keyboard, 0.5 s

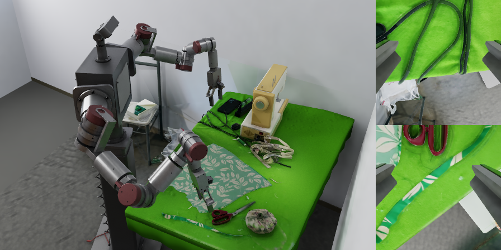R 74 1163 1129, 22 98 3, 41 -6 -91, 71. L 161 1153 1908, 10 99 -9, -58 -2 -81, 78. Camera 1284, 0 56 83, 100 0 0

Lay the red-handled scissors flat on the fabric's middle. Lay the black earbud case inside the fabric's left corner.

R> d67 f29 w18 i3 e4 j2 x8 L> d80 f36 s50 k2 e15 l4 x2
